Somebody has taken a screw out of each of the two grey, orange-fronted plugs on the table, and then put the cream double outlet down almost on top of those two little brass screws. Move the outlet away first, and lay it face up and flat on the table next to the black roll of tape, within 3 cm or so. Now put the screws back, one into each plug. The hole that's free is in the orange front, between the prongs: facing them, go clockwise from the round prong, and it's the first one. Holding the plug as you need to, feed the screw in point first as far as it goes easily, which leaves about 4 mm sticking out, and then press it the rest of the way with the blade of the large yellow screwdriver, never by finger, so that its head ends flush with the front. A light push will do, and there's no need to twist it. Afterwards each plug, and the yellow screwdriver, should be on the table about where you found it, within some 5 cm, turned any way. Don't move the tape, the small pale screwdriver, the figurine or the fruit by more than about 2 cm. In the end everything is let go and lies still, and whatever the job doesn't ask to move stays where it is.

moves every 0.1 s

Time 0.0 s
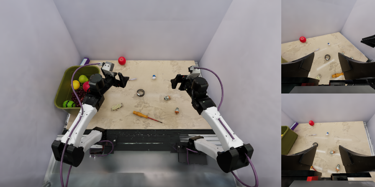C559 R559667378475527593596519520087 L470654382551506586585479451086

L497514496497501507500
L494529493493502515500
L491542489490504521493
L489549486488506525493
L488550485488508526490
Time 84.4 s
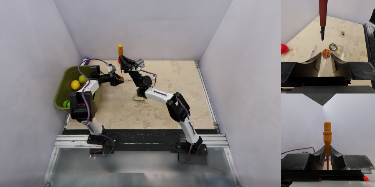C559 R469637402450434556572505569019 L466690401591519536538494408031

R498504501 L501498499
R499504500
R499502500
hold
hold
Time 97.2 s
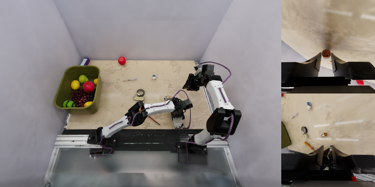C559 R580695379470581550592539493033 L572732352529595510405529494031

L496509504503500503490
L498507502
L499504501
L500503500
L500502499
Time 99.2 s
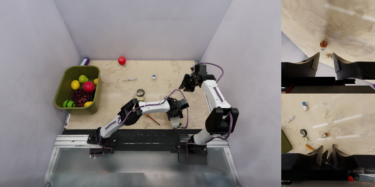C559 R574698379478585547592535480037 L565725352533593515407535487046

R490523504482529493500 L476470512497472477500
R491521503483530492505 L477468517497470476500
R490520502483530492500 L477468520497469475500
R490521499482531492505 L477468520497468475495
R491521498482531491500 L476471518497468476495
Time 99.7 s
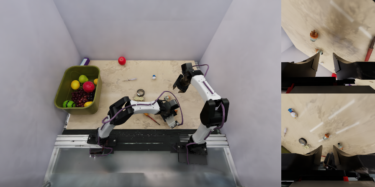C559 R567705382496594535583522450043 L551724353541588522421547460045

R491522497481531491500 L476472517497469476495
R491522495481530490500 L475473517497469476500
R491522493481530490505 L474474517497469476500
R492522491480530489505 L473474518497469476500
R493522489480529489506 L474475518497469476500
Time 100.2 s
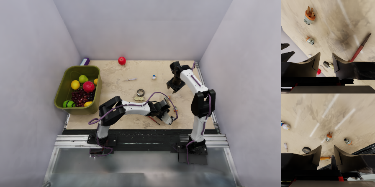C559 R558712385512598515562505422049 L537723356546582534450556434040

R493523487480528489500 L473476517497469476500
R497527484482523490500 L473477517497469476500
R500530483484519490500 L472478516497469477500
R505522483487513491500 L472478516497469477494
R507512487491509493500 L472479516497469477494
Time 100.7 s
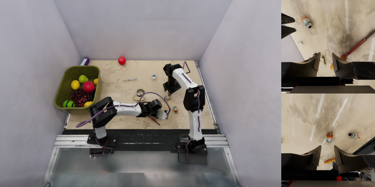C559 R553721385518598499544491410051 L524723358547577544479558421039

R508504490494505494500 L471480516497469477495
R508500491495503494500 L470481516497469477500
R508500490495502495500 L470482516497469477500
R508500490494501495500 L470482515497469477500
R507501491495500495500 L470483515497469478500
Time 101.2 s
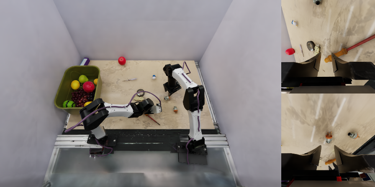C559 R554721384521598496539488409051 L509722361542571556519553417034

R505502492495500496500 L470484515498469478500
R504504493496500497500 L469485515498469478500
R502503495497500499500 L468486514498469479500
R500501498 L468487514498469479494
L468486514498469479494
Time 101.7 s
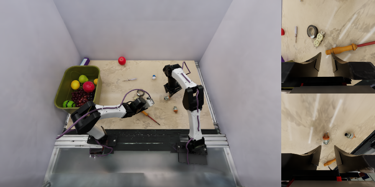C559 R555722382524597492539483409051 L495722364534568565553543427031

L467488513498470479495
L466489512498470480500
L465490512498470480500
L465491511497470481500
L464493510497470482500
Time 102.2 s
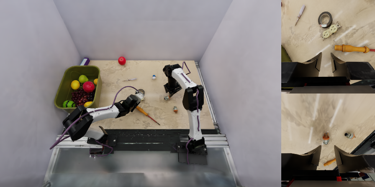C559 R555722382524597492539483409051 L481721366524566572580528447028

L463494509496470482500
L463496507496471483500
L463497506495472484500
L474497503496479487500
L479501502497483488495
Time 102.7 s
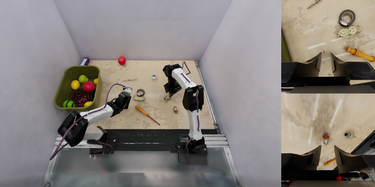C559 R555722382524597492539483409051 L468721369511566574595514473028

L484505500497486489495
L485506500497487490500
L490505502499490491500
L496503504501493492500
L499504504502495494500
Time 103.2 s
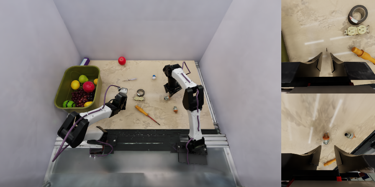C559 R555722382524597492539483409051 L462726367506569572599507485024

L501502506503496494500
L502502508503496494500
L501503508503496494500
L501502508503496495500
L501499507503497495500
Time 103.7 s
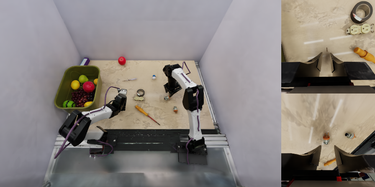C559 R555722382524597493539484409051 L461729367506569572599506486024

L502496507503497495500
L502494508503497495500
L502494507503497495500
L502494507502497495500
L502494507502497495500
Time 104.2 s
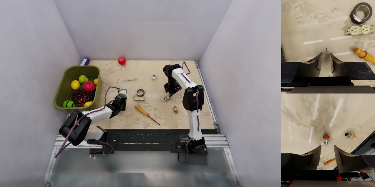C559 R555722382523597492539484409051 L461729367506569572599505488024

L502495506502498496500
L503495505502499497500
L503496503
L502497502
L501498501
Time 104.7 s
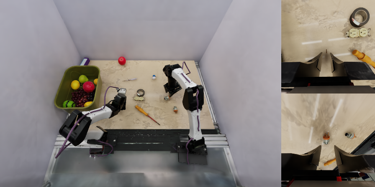C559 R555722382523597492539484409051 L462729368507568573599502489024

L500498501
L500498501
hold
L500498501
L500498501
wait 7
R499501499498501506500 L499505501500499500500
R498503498495503512500 L498512501
R497506498494504516500 L499515501
R499508498493504518500 L498519499
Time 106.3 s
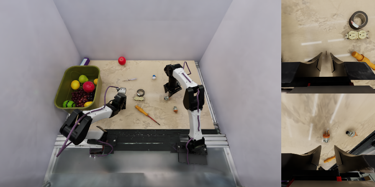C559 R554721382516598490539484409051 L462728370507566574599501490024

R500515499494504513500 L497518496
R498522498495502509500 L496515494
R496527496496500505500 L497512495
R497529496496500503500 L496511494
R498527498497500501500 L496512493498499502500
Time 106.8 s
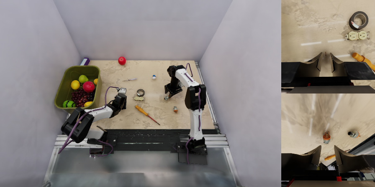C559 R554725382505599486538485409051 L463730370507565575599500490024

R499521499 L495513492497499502500
R500520499 L495512493497499502500
R500519498 L497507496
R500521497497500500500 L499502499
R501522496497500500500
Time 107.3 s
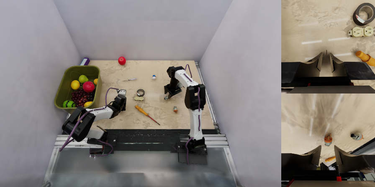C559 R553728383505599487539487409051 L461733368506568573599502490024

R501522495497500500500
R501518496497500500500
R500514497497501500500
R500512497497501500500
R500512497497501500500
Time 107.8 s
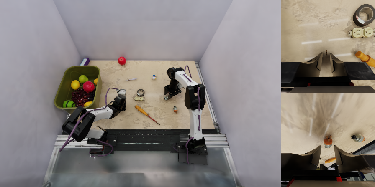C559 R553730382505599487539486409051 L461733369506568574600502491024

R500512497497501500500
R500511496497501500500
R501510496497501500500
R501507496
R501503498
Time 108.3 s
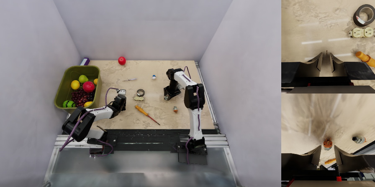C559 R553733381505599485539484409051 L461733369505567574600502491024

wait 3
L501501499
L501502498
L501503498499501501500
L500505499
L500505499498500502500
L501505499
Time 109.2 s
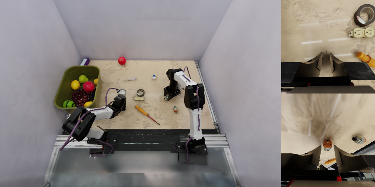C559 R553733381505599485538484409051 L461733369505567574600502491024

L500506498497501502500
L500500500500500500500
L500500500
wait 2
L501498498501501499500
L501495496502501499500
L501494496502501498500
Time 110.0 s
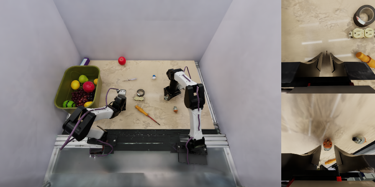C559 R554733381505599485538484409051 L461733369505566575600502491024

L501495497
L501496499
L501500498
L501501498499501500500
L501502498
L501502498499501501500
L501503499
L501504498498501501500
L500505499
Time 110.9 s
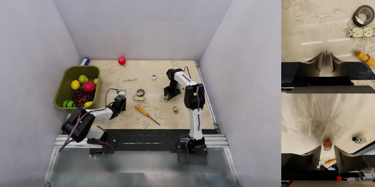C559 R554733381505599485538484409051 L461733368506566575600502491024

L501505499498501501500
L501504500498501501500
L501505499
L501506499497501502500
L500500500500500500500
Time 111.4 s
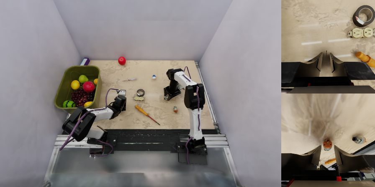C559 R554733381505599485538484409051 L461733369506566575600502491024

L500500500
hold
hold
R500499500500500500460 L500500499500500500476
R500499500500499500460 L500500499500500500476
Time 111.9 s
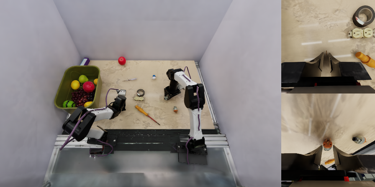C559 R554733381505599485538484409037 L462733369506566575600501491009

R500499500500499500460 L500501499500500500485
R500499500500500500470
R500499500500500500470
R500499500500500500470
R500499500
hold
R500499500
R500499500
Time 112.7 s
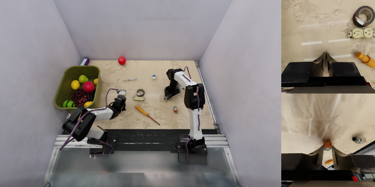C559 R554733381505599485538484409032 L462733369505565575600501492003

R499481504505500501490 L503482504505500496498
R498462509511500502490 L506464509511500492498
R497453509514499503490 L508454511514500490498
R497446510516499504490 L509452511514500489498
R494456505516495504490 L509466504504499492498
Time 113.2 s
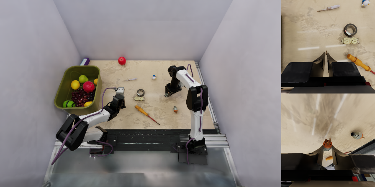C559 R553725383503600493538493408032 L463722371510555583599494492003

R492472499514492504490 L510476498496499494498
R488488493515487504490 L515480492486498494498
R482493493518482505490 L520475490480497493498
R478492497523479506490 L522475485475497492498
R472488501527476508490 L521480479471496492498
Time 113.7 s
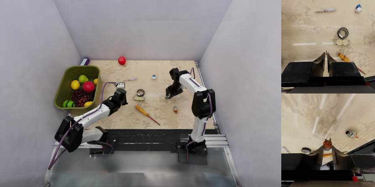C559 R552720375499600506550506414032 L469712371512563576599484498003

R471486504529475509490 L518490472467496494498
R471487506529475509490 L517493467464496494498
R471488507529475509490 L517490466464497494498
R470488507529475509490 L518487467465496493498
R470487506529475509490 L518484466466496493498
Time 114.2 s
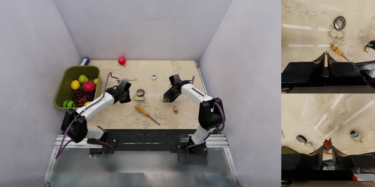C559 R547720368487595527569528433032 L476708365514585551597478510003

R469485505530475509490 L518484466466496492498
R469483506530475509490 L518482466465496492498
R468483505530474509490 L518481466465496492498
R468482506531474509490 L517479467465495492498
R467482505531474510490 L516478467465494492498
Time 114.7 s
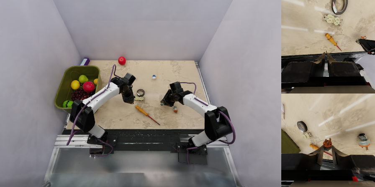C559 R541721362471586542580545461032 L484703357519596520595476522003

R467480504531474510490 L516476467465494492498
R466478504531474510490 L516475467465494492498
R466476503532474511490 L517473468465494492498
R466476502532474511490 L517472468464494492498
R466475501532474511490 L517470468464493491498
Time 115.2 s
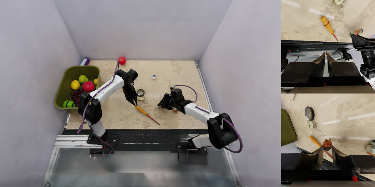C559 R536722358455575549582556490032 L490698350525596491592479534003

R465473501532474511490 L517469468464493491498
R465472499533473511490 L517471469465493491498
R465471498533473512490 L518471471467493492498
R466471496533473512490 L516480475472494493498
R466470495533473512490 L515488478478495494498
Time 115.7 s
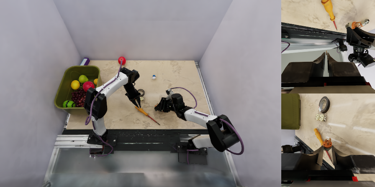C559 R530722353437560550576561523032 L496694343533587464588486546003

R466469494534473512490 L513498480484496495498
R467469493534472512490 L512507480488497496498
R467471491533472512490 L509507484490498497498
R468474489532472511490 L509499490493498496498
R469477486532472511490 L508491495495498495498
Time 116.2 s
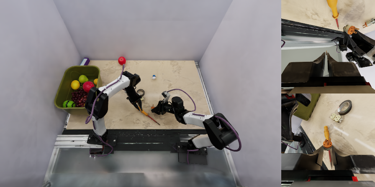C559 R522719349418540541558556559032 L498699338535583457586489549003

R470477484532472511490 L506490495495498496498
R471476484532473512490 L504490494494499496498
R471475483532473512490 L503490493494499496498
R472475482533473512490 L502490493494499497498
R472476481533472512490 L501492494495499498498
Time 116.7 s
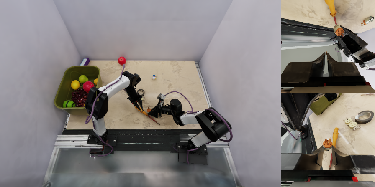C559 R514718344407525525534544583032 L500697338538581456585487550003

R474478479532472512490 L499494495496500500498
R475479478532473512490 L499496497
R480478484527479511490 L499498499
R481477486526480511490
R482477488525482510490 L500500502
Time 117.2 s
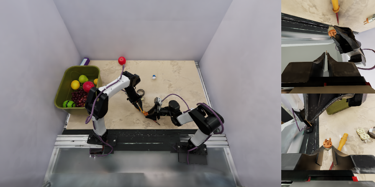C559 R509717338401515507511527596032 L500696336538579453585490551003

R482479489524482510490 L501500503
R484481491520485509490 L501500503
R486483492519487509490 L501501503
R487484492518487508490 L500502502
R486485491518487508490 L499502501
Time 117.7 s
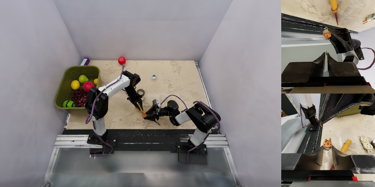C559 R506716335401511496497516599032 L500696337539580453585489551003

R486485491518486508490 L499502500
R487486492518487508490
R489487494515490507490
R491487496513492507490
R492488497511494506490
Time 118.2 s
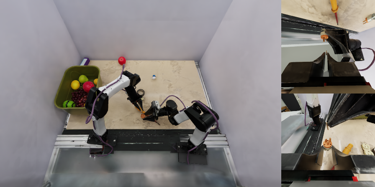C559 R504715334401509488489508599032 L500696337538580453585489551003

R493488498510495506490
R493489498509495506490
R493488498509495506490
R494489499508496505490
R496491500507498504490
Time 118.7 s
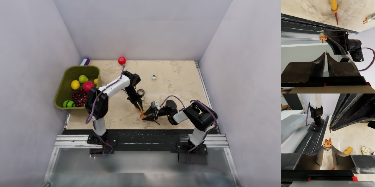C559 R502714333401507485485502599032 L500696337538580453585489551003

R498493501505499503490
R499496501503500502490
hold
hold
R500502501
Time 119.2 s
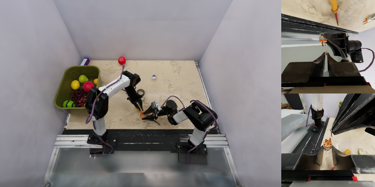C559 R502712333401504484484497599032 L500696337538580453585489551003

R500503500
R500502500
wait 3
L500507501498499501498
L500513502496499503498
L500514501495499503498
